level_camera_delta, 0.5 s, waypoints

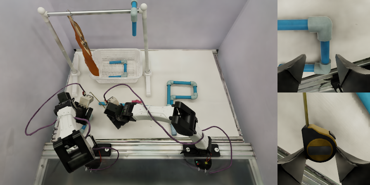R -102 909 321, -29 90 32, 73 -1 68, 54. L -329 905 327, 12 95 29, 93 0 -38, 58. Camera 967, 0 87 49, 100 0 0

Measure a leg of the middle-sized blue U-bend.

R470507525500457500475 L474472519533503484528
